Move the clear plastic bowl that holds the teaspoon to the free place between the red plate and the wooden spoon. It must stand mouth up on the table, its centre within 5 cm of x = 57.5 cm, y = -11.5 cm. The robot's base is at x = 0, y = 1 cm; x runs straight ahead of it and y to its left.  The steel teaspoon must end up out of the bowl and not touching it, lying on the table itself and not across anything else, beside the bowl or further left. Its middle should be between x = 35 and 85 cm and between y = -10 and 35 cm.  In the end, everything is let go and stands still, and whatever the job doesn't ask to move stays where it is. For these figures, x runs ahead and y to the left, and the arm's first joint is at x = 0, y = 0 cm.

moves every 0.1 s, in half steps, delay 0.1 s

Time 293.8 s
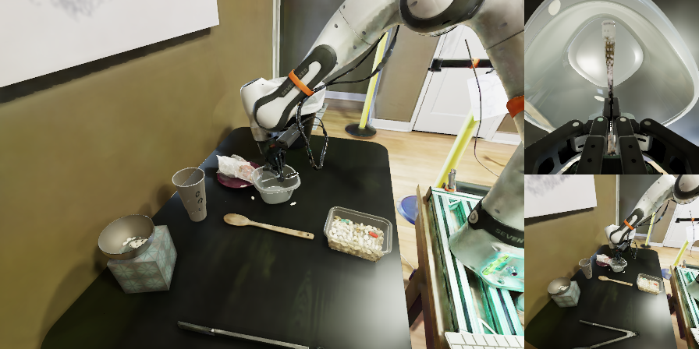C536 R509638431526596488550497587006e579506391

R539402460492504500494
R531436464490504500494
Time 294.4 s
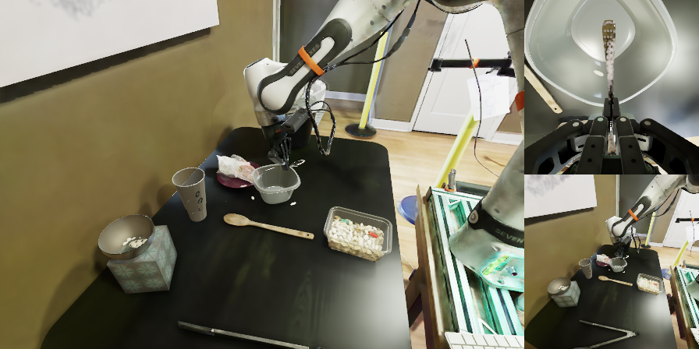C536 R513628428526596488550497586006e584499388

R509478482492502500494
R507480487
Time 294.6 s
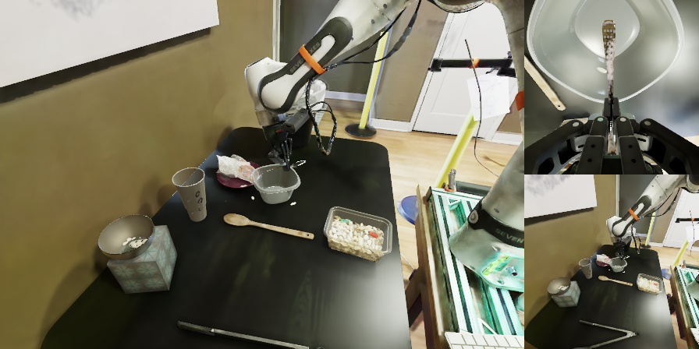C536 R513627427526595485551499586006e585498387

R506488493
R503496497
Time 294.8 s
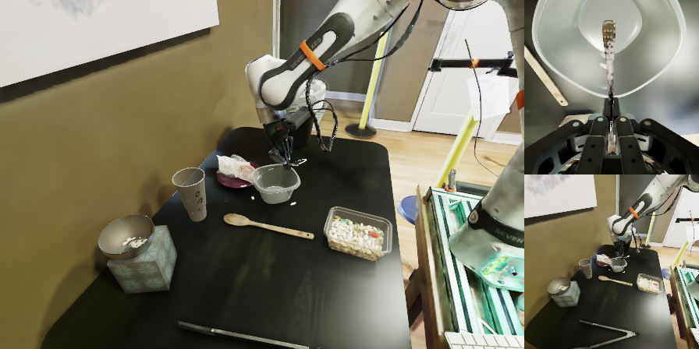C536 R514625426526595484551500586006e586497387

hold
R498504500
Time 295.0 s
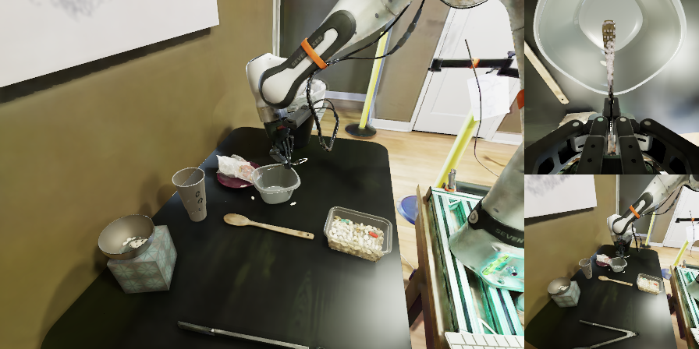C536 R514625426526595484551501586006e586497387

R498504501
R498504501
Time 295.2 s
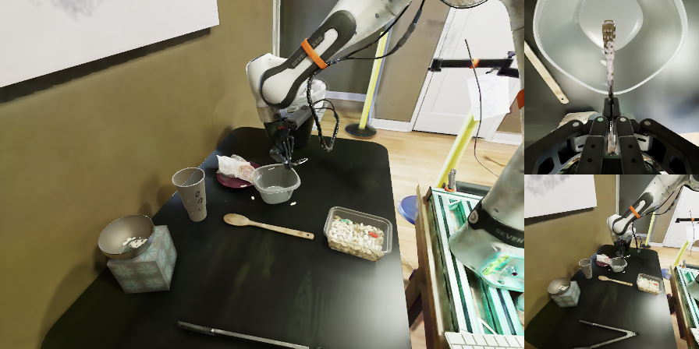C536 R515625425526595484551501586006e586497387

R498504501
R498504501
R498504501
R498504501
R498504501
R491504486503500503494
R485504470504500507494
R474504444509502513494
R469500423512502517494
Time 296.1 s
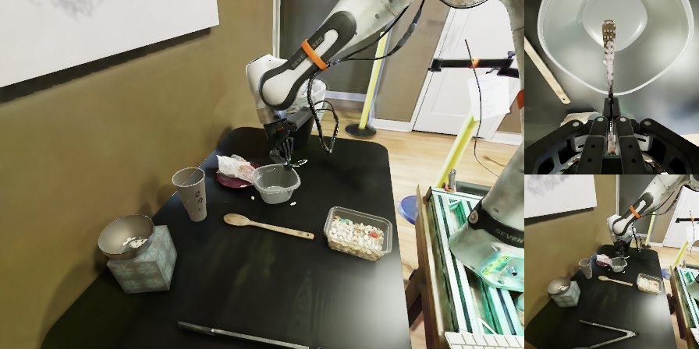C536 R512626421523596484550502587006e586496386

R475494426515504516494
R477488418514504518494
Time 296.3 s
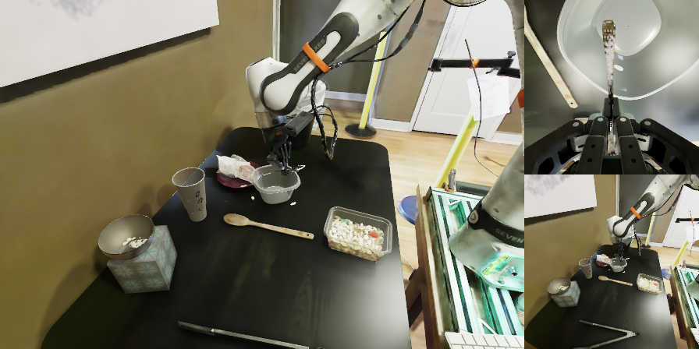C536 R510627416521597486549502587006e586495384

R477486416516506518494
R476488412518506521494
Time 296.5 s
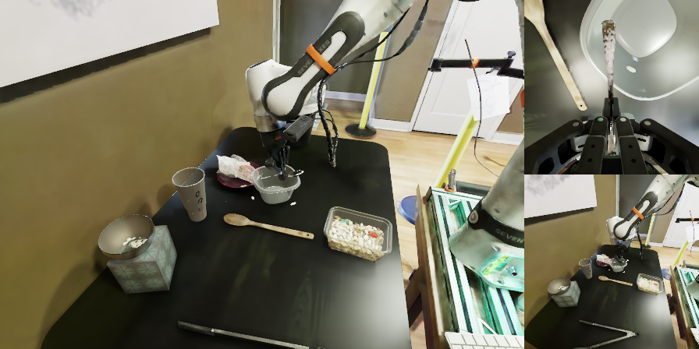C536 R507627409515598489549502587006e587492380

R487488435515506516494
R487488433515506516494
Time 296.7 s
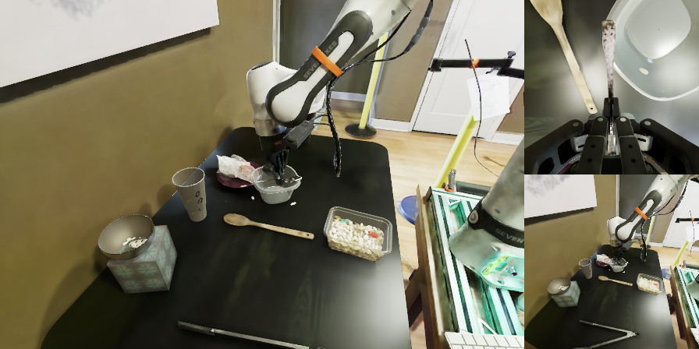C536 R505627404512599491549502587006e587490378

R484488432514506518494
R476488420516506520494
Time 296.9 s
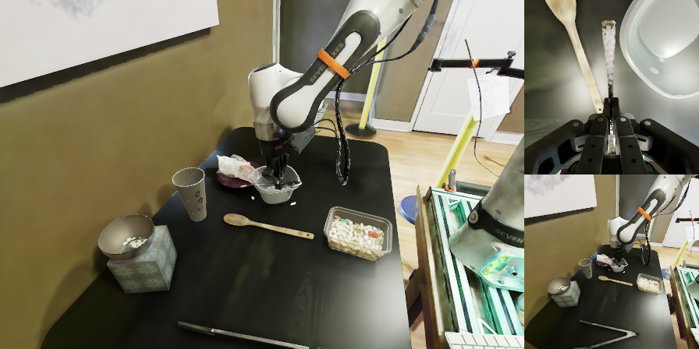C536 R503627398508599494550502587006e588488375

R484488439513506515494
R483490436515504516494
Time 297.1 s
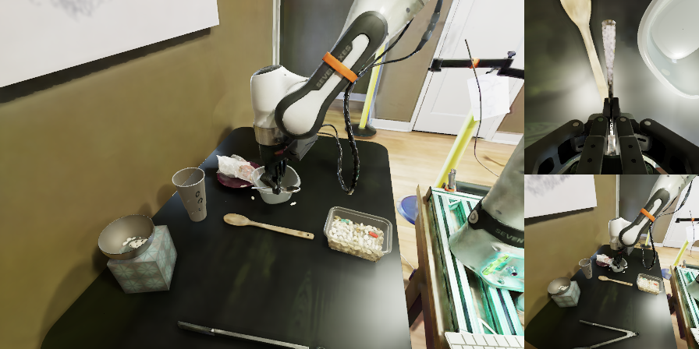C536 R502627392504600495550502587006e588487372

R479492435516504518494
R475496426518504521494
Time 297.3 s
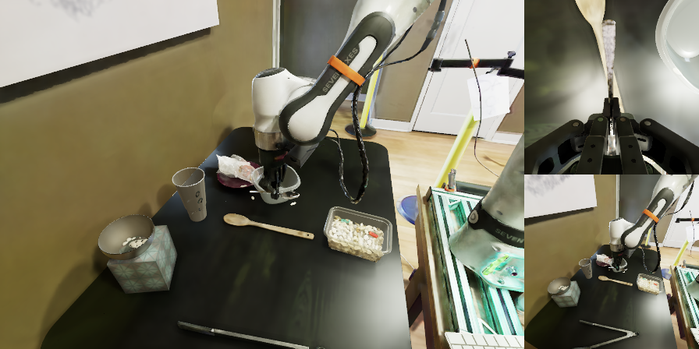C536 R500627389501600497550502586006e588487370

R474512420518502521494
R476526422518502521494
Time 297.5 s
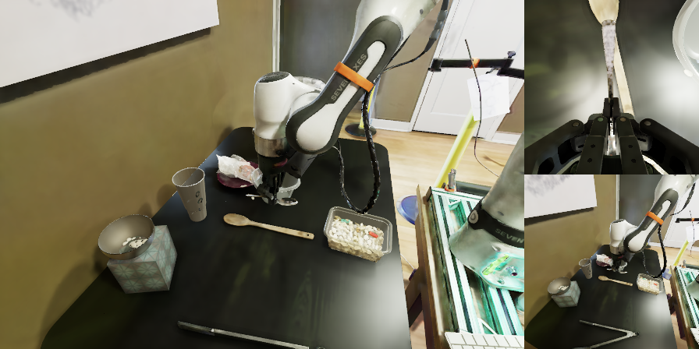C536 R498628382497600500550502586006e587486368

R479534433516502518494
R483554451513504515494
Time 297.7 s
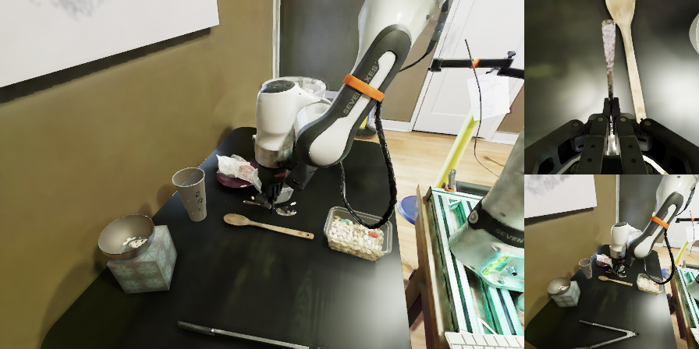C536 R497631375492600504550500586006e586487365

R482574465509504514494
R483578475507502512494
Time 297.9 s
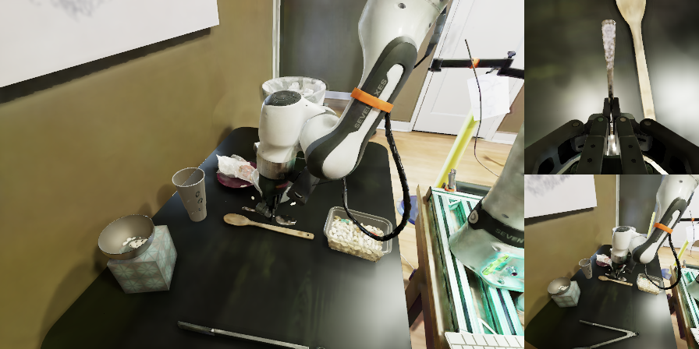C536 R496634373490599506551500586006e583488365

R485586486504502509494
R486584490502502507494
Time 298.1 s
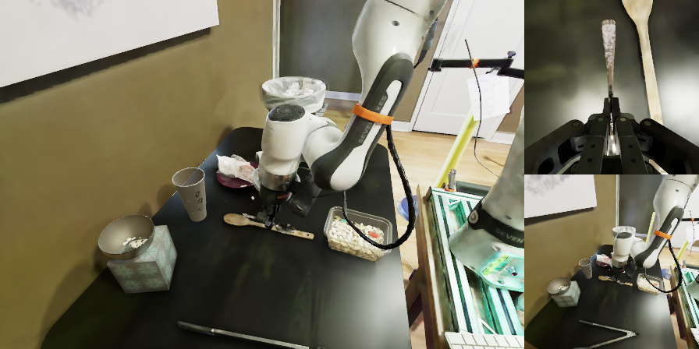C536 R497641372488599507551500586006e579491364

R483576496
R480552497
